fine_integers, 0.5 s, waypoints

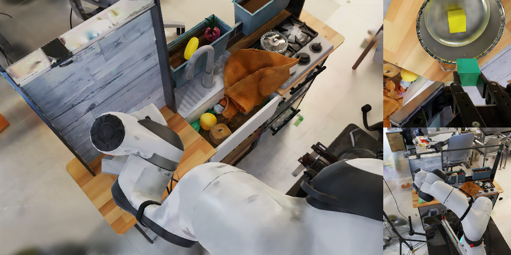R 716 203 124, 25 -31 -92, 80 61 1, 29. Camera 345 360 944, 34 -30 -89, -67 -74 0
71550,20296,12410,12270,24710,-2426,2906

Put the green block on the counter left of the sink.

72000,12464,11780,16034,23039,-3238,19
